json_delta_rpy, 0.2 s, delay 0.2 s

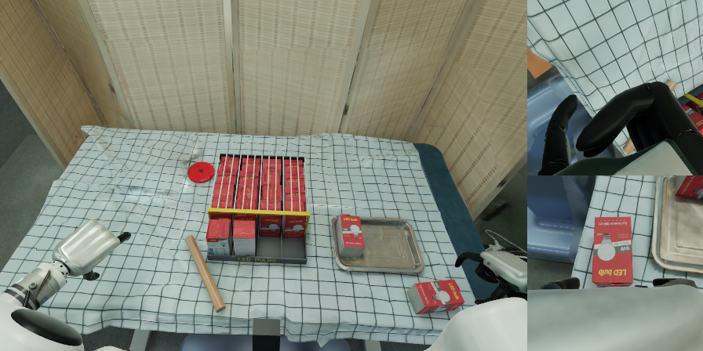R 264 -504 98, -6 57 -82, 99 12 1, 83, tips -15 77 134, -25 150 140, -30 84 91, -39 83 66, -55 82 58. L 281 357 168, 21 -7 -98, 84 -49 22, 87, tips 2 72 139, 14 150 148, 20 81 84, 34 84 73, 49 86 63. Camera -44 12 827, 66 -1 -75, 1 -100 2

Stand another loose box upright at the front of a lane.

{"right": {"position": {"x": -0.4, "y": -0.5, "z": 0.0}, "grip": 0.93}, "left": {"grip": 0.94}}
